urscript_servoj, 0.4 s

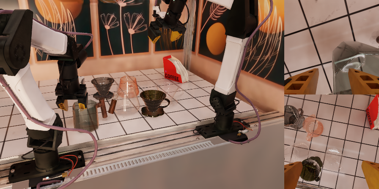R joints 24 84 98 -77 5 9, 308 -195 279, 46 10 -88, 20 -98 -1, 93. L joints -31 66 43 -53 -6 -13, 196 204 80, 25 -4 -97, -30 -95 -4, 43. Camera -615 256 467, 86 -33 -39, -36 -93 1
servoj([0.4145, 1.4633, 1.7110, -1.3371, 0.0800, 0.1574]) # right
rq_move(0) # right
servoj([-0.5445, 1.1529, 0.7477, -0.9213, -0.0985, -0.2243]) # left
rq_move(137) # left

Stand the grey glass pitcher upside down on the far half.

servoj([-0.5437, 1.1529, 0.7472, -0.9191, -0.0981, -0.2209]) # left
rq_move(255) # left
